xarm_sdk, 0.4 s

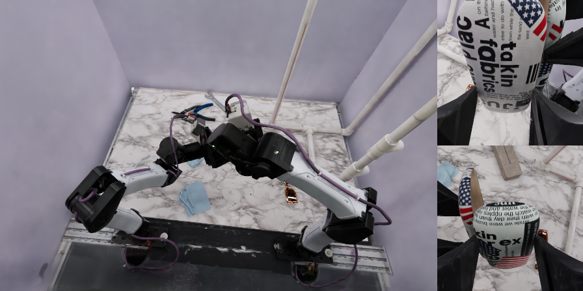R 232 -45 351, 86 5 -51, 23 -93 29, 59. L 245 -9 277, 26 -94 23, -89 -14 43, 58. Camera -158 10 923, 54 3 -84, 9 -100 2
right.set_servo_cartesian([232.4, -45.3, 350.7, 150.2, -53.9, 38.7])
right.set_gripper_position(563)
left.set_servo_cartesian([245.0, -9.3, 276.5, 62.4, -60.7, 39.8])
left.set_gripper_position(553)

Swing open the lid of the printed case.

right.set_servo_cartesian([236.3, -50.0, 353.4, 143.1, -55.2, 40.8])
right.set_gripper_position(173)
left.set_servo_cartesian([250.6, -13.3, 278.8, 63.1, -60.3, 41.1])
left.set_gripper_position(172)
